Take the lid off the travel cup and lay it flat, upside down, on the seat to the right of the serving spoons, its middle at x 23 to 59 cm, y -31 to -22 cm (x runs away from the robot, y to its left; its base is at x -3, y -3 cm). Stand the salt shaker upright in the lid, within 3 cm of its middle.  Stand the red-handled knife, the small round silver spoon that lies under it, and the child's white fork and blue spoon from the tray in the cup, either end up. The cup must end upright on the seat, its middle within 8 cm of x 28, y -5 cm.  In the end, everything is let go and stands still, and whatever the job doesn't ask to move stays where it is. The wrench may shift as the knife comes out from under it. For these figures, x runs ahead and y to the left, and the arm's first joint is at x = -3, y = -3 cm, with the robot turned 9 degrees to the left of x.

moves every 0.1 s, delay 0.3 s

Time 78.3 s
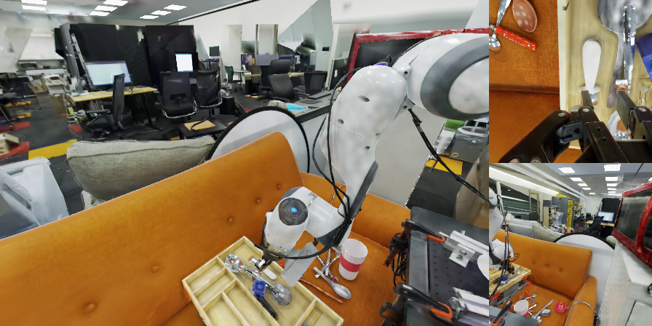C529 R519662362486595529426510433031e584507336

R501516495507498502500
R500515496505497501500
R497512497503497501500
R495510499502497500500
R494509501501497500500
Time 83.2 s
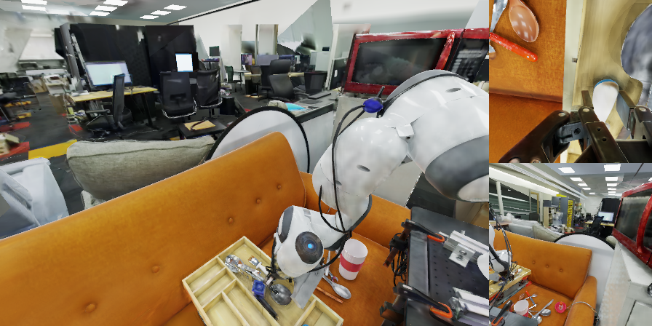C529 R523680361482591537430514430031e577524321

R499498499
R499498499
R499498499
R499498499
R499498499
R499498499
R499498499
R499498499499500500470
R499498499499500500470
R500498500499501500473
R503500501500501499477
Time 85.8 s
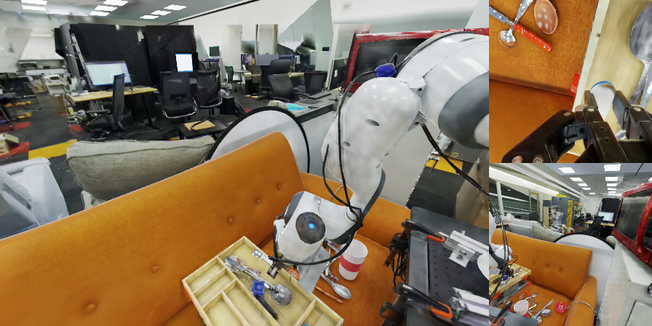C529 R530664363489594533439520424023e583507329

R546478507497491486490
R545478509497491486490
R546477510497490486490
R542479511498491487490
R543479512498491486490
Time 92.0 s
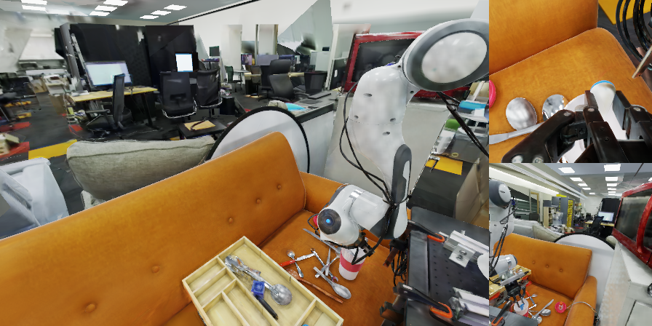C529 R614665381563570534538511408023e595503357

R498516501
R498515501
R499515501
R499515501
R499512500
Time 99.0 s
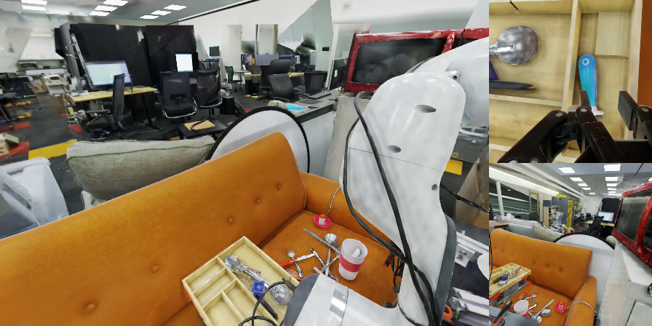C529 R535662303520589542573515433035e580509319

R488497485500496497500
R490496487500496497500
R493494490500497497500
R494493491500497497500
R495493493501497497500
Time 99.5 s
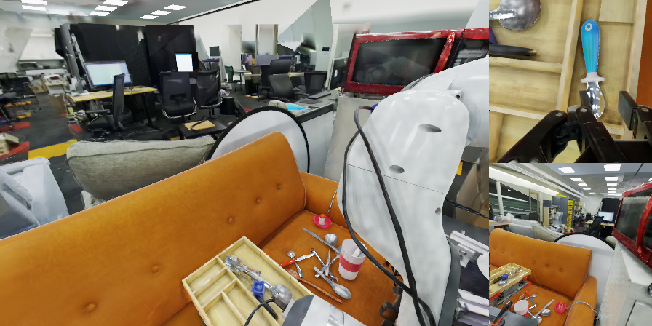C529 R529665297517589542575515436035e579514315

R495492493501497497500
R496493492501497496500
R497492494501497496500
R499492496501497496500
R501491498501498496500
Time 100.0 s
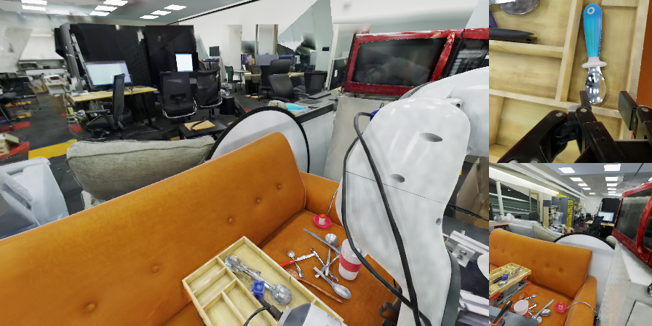C529 R526665294516590541576516437035e578516313

R502490499501498496500
R503490499501498496500
R503490499501498496500
R503491499500499497500
R502492499
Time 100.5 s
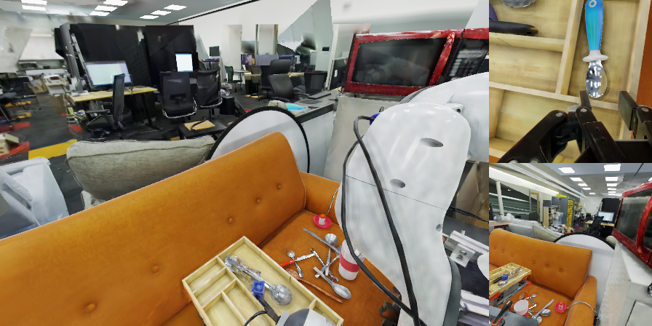C529 R525665293516589542577515438035e578517313

R502494500
R502495502
R502496502
R502497502
R502498502
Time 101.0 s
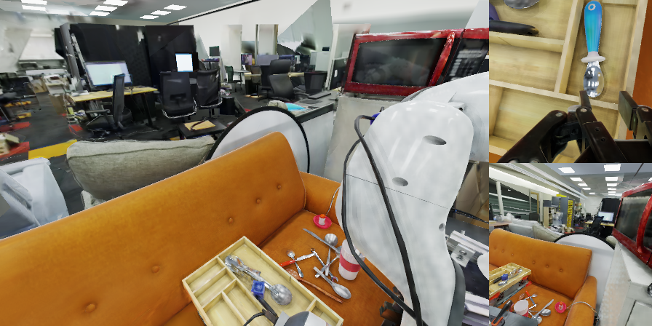C529 R525664292517589542578514439035e578517312

R503499502
R503499501
R503500501
R502500500
hold
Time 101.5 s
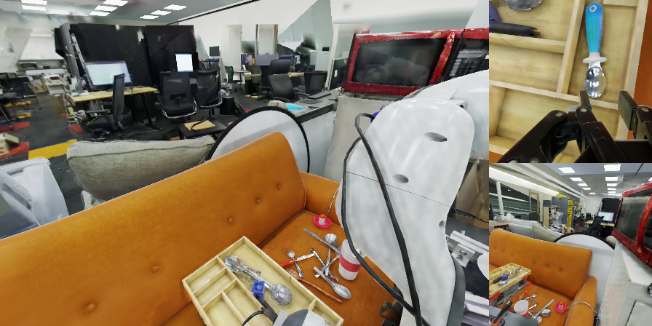C529 R525663293518589542578514439035e578517313

hold
hold
hold
hold
hold
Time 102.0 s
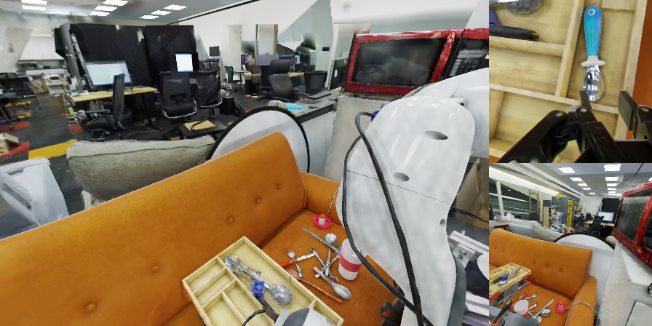C529 R526663293518589542578513439035e578516313

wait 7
R500507505494499497500
R500513511488498493500
R502520513489499493500
R503526514491499495500
R505528508494499497500
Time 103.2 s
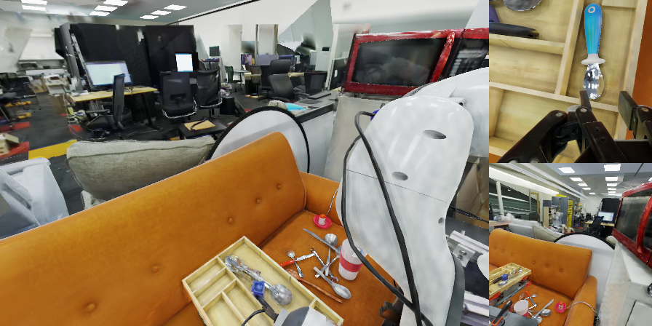C529 R526664293519590539579510439035e578517315

R506527502497499497500
R504523499
R500519500
R496517501
R495517502
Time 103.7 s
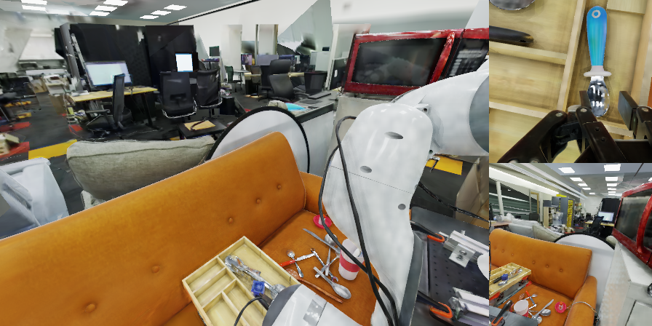C529 R529671298524592532578502438034e578520321

R495519503
R496520504
R495518503
R494515502
R494513501
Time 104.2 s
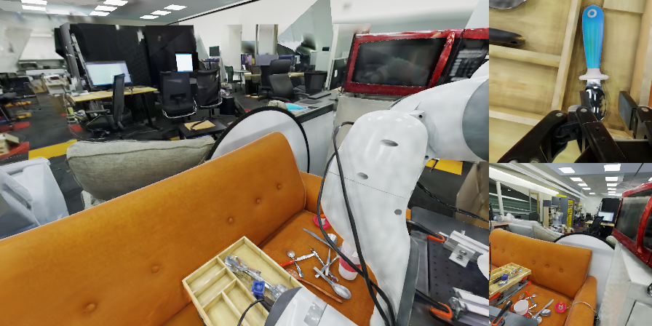C529 R530673299524592531578501437034e578522321

R493511501500497501500
R493510501500497501500
R494510501
R495507501
R496504501
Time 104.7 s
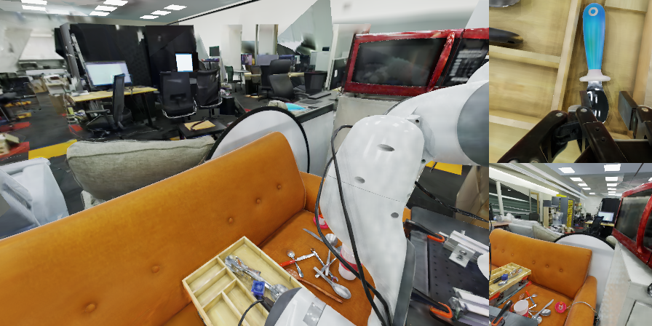C529 R529675299524592531578500438034e577523321

R497501501
hold
hold
hold
hold
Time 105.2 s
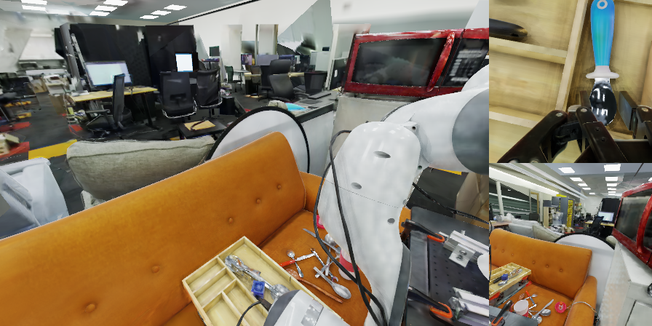C529 R528677299523592532579501439034e577525321

R500500499500500500466
R500500499500500500466
R500500499500500500470
R500500500500500500474
R500500500500500500475
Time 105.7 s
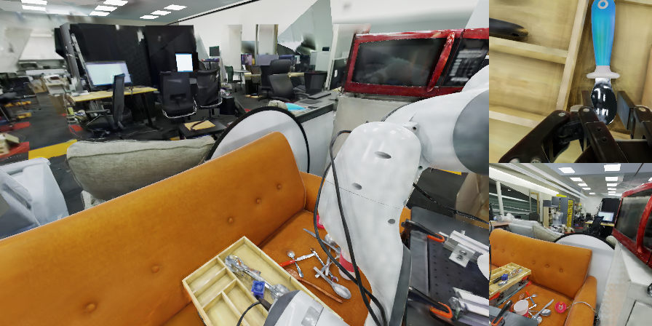C529 R528677299523592532579501439026e577525321

R500500500500500500475
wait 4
R503478501
R505456503
R516447510494496501490
R529440518490492502490
R543446526485489502490
R553453533483488502490
R553463531485489501490
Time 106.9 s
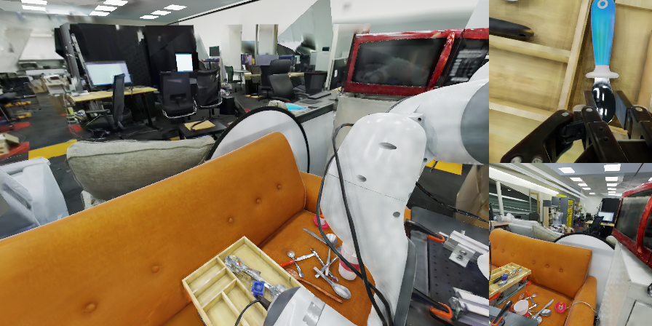C529 R527670299520593530581501442026e579519324

R554466528485489501490
R553467525485488501490
R547469519487489501490
R547468522486489502490
R547468524485489502490
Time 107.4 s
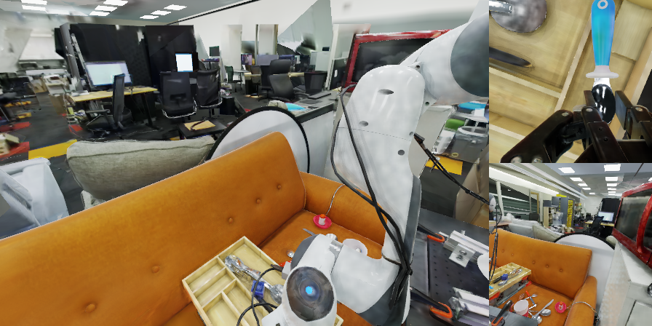C529 R540662309513598513589494455026e586503339

R544469522487490502490
R545470525486489502490
R546470526486488503490
R543471523487489503490
R544472525486489503490
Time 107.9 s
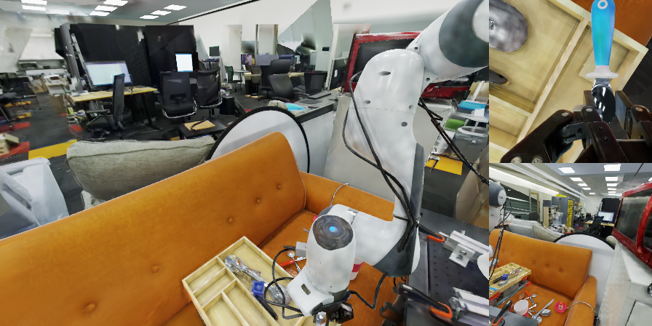C529 R552656318510599497594490469026e597496353

R544472526485489503490
R541473524486490503490
R541474525485490503490
R542475524484489503490
R540477521485490503490
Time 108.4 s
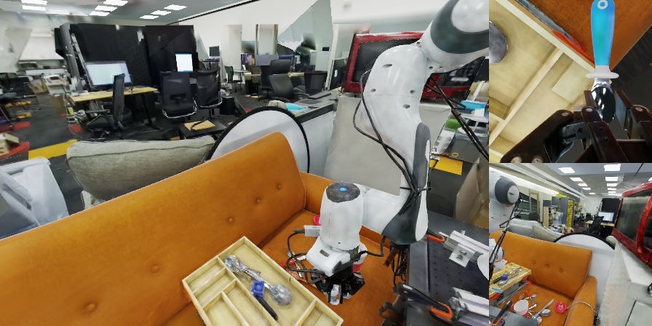C529 R565652329508598482598489485026e613493369

R541479521485490502490e574497530
R542481521484489502490e575502526
R539483518484489501490
R538483520483489502490
R537483520482489502490
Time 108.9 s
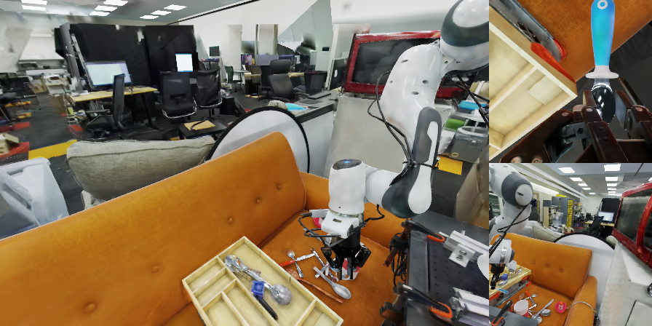C529 R577647341507594467600493500026e636493382

R533484520483489503490
R531485523483489503490
R530486524482489503490
R527486523483489503490
R526487525482489504490
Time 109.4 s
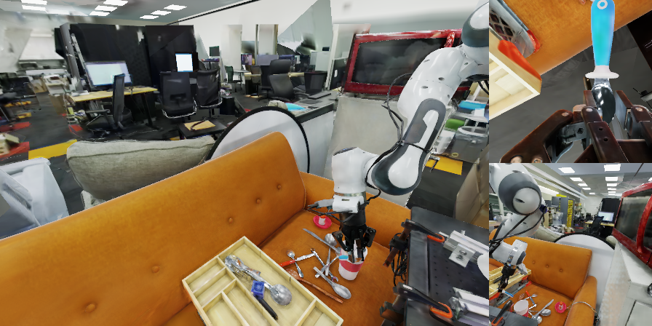C529 R590644352510588453599496515026e658497388

R526487525482489504490
R524487524482490504490
R516487516486493503490
R512487512487494503490
R511486508488495503490
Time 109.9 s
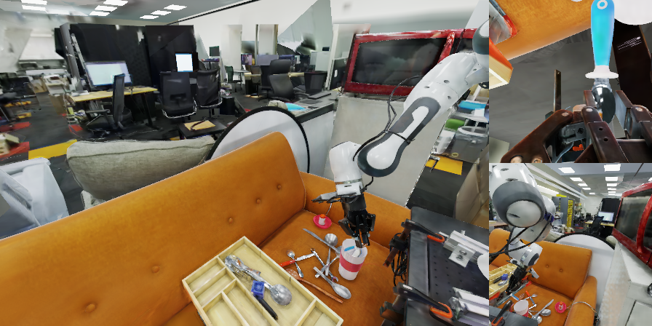C529 R603643366516578440595503530026e670503390

R511485507489495502490
R510485507490496502490
R510485506490497502490
R509486504491497502490
R508486503491498502490
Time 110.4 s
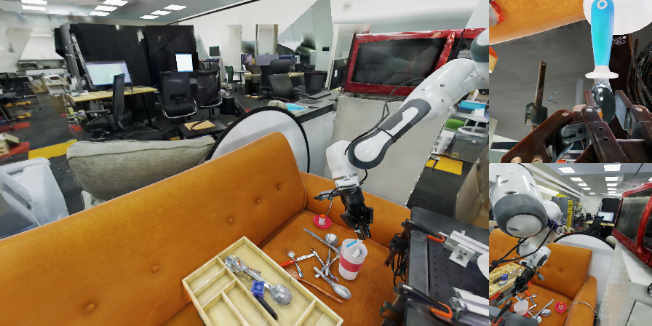C529 R606643371519573435593507535026e672507391

R508486502492498502490e517511500
R508486501492498502490e519512500
R507487501492499502490
R506488500494499502490
R505489499496499502490
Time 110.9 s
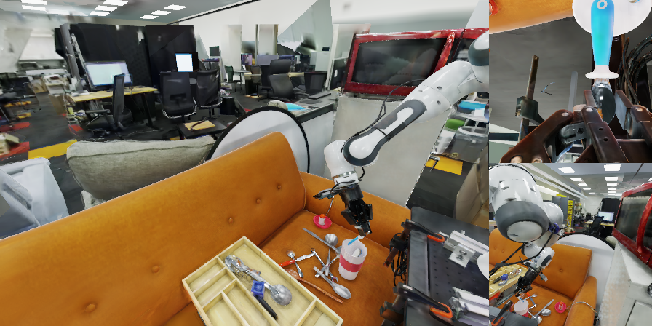C529 R609643374521570431592509538026e673509392

R504488498497498502490
R504487498497498501490
R504487498497498501490
R504487498498498501490
R504490498
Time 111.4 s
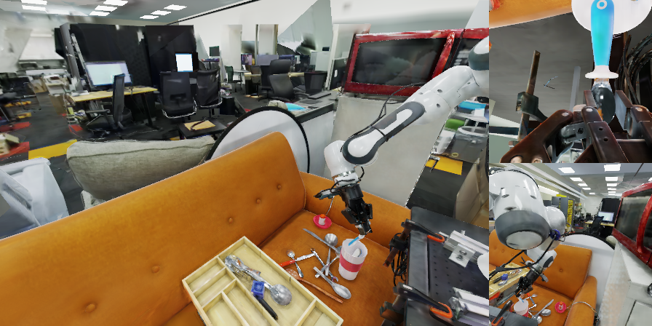C529 R609642375520568429592512538026e676512392

R503493498
R503497497
R502499496
R501500496
R500500497
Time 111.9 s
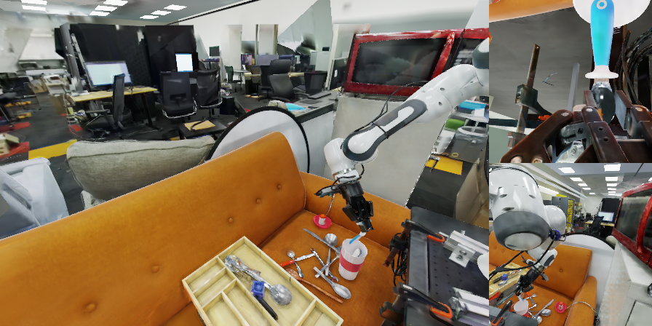C529 R610640375520567428591513538026e677512392

hold
hold
hold
R500501502
R500501502
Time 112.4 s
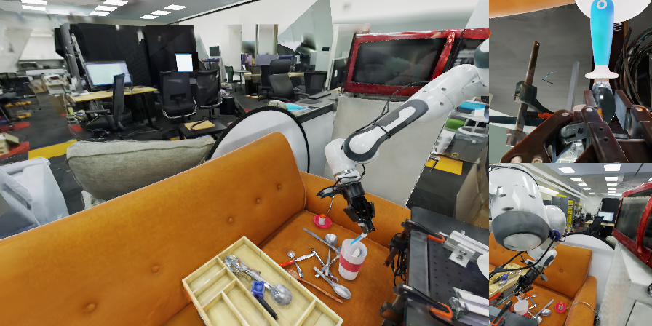C529 R610640374521566428591514539026e678512392

R500501502
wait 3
R500515502
R500530502
R500540501
R498550499e492544511
R495555498e490552512
R493553498
R492551497
R492546498
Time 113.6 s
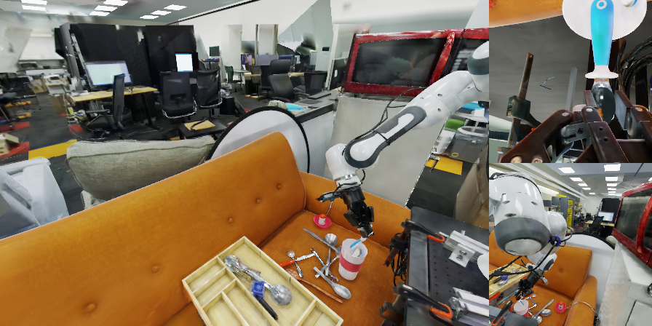C529 R612650375521568430591513540026e677518393

R493540499
R494532500e491533503
R496527500e492529502
R497524500
R498521498
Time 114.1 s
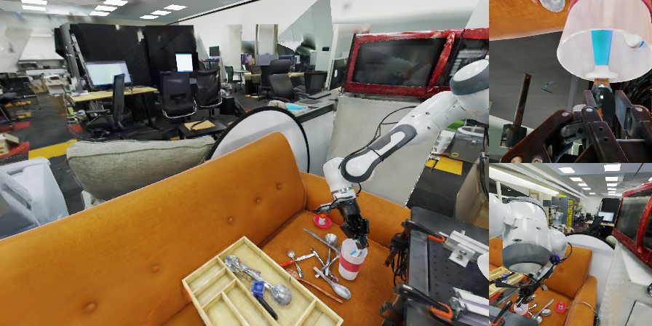C529 R611663374520568429591514539026e675530395

R499520498
R499519497
R499518497
R499518497
R499516497
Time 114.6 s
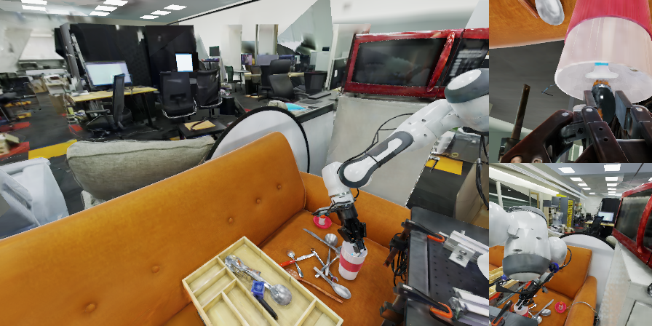C529 R610669375519568429591514538026e675535395

R499513497
R499511497
R499509497
R500509497
R500508497
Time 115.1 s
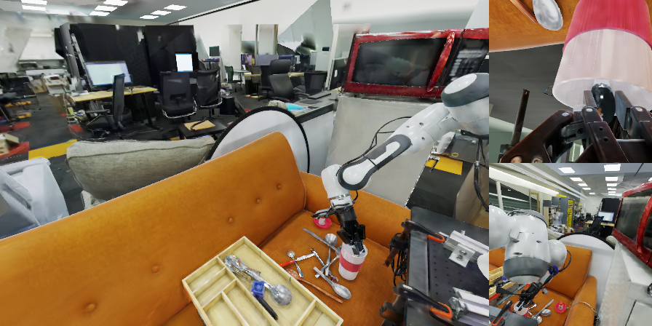C529 R610671375519568429592514538026e674537395

R500506497
R500503498
R500502498
R500502497
R499502497
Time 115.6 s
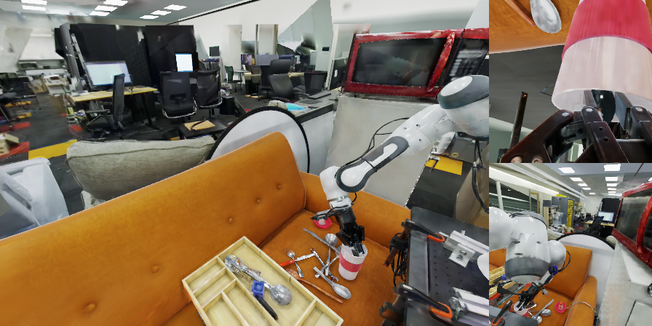C529 R610673375521567429591512539026e672538395

R499502497
R499502497
R499502497
R499501498
R499501498
R499501498
R499501498499500501514
R498502498499501501509
R498502498499501501509
R498501499
R498501501
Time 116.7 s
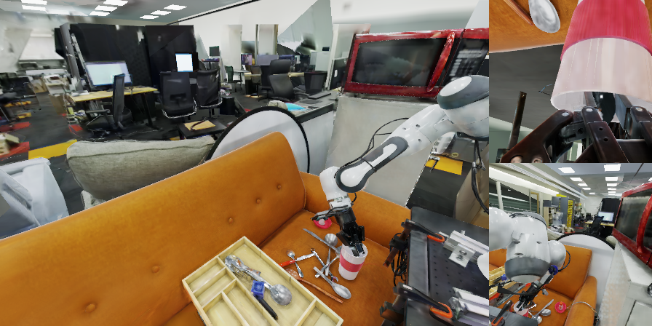C529 R610673374522567429591512539033e672538396

R498501501
R498501501
R498501501
R498501501
R498501501
R498501501
R495483509500502500494
R491465517501503500494
R481464519504508498500
R476466517507514495500
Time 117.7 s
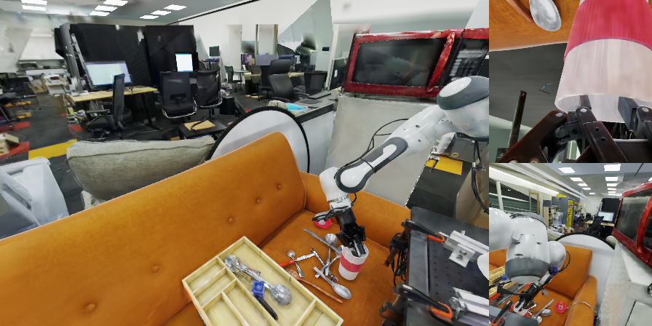C529 R610673375521567429591513539030e672538396

R473474514510519492500
R471483509512522491500
R469488505513523490500
R469489504514524490500
R468490505515523489500
